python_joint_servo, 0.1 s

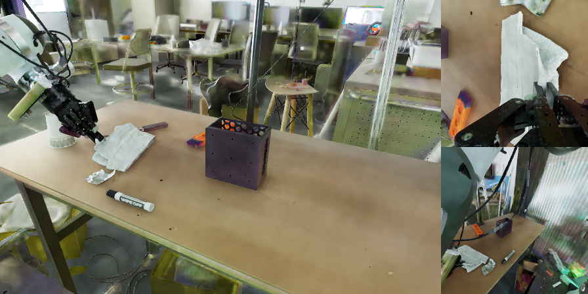R joints 29 36 15 -108 -52 112 54, 497 270 56, 24 -62 -75, -29 69 -66, 9. Camera 62 -360 388, 78 43 -45, 50 -87 2
arm.servo_j([0.506, 0.631, 0.262, -1.879, -0.912, 1.960, 0.950])
arm.gripper.move(0.009)

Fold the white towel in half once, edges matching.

arm.servo_j([0.512, 0.616, 0.262, -1.882, -0.921, 1.935, 0.968])
arm.gripper.move(0.000)
